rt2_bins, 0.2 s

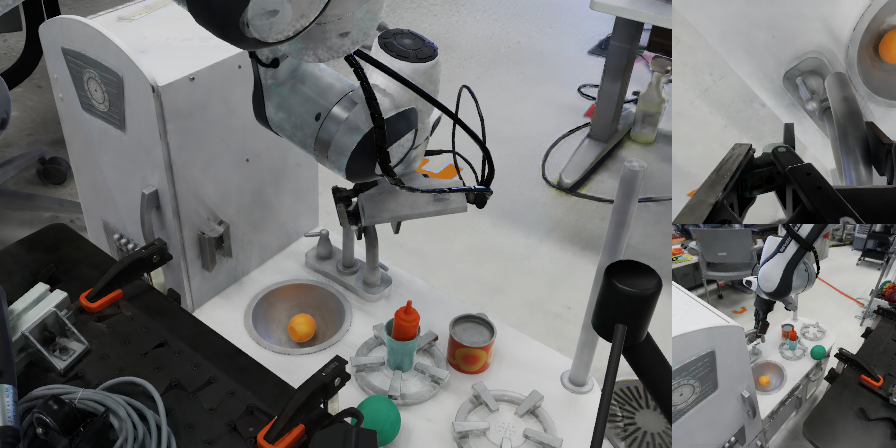R 697 124 138, 16 24 -96, -84 54 -1, 52. Camera 20 -437 809, 58 55 -60, 69 -72 0

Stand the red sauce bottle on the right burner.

0 117 110 141 127 129 124 104
